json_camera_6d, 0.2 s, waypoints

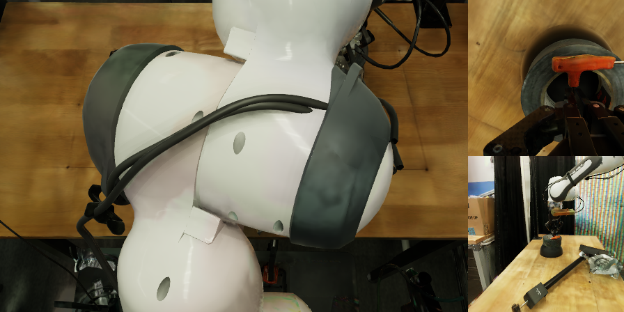R 207 -219 850, 2 39 92, -57 -75 33, 2. Camera 817, 0 -41 -91
{"arm": {"position": [0.207, -0.219, 0.850], "rotation": [-0.823, 0.528, -0.209, -0.567, -0.753, 0.334], "gripper": 0.002}}

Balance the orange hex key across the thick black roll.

{"arm": {"position": [0.206, -0.218, 0.857], "rotation": [-0.826, 0.522, -0.210, -0.563, -0.758, 0.330], "gripper": 0.000}}
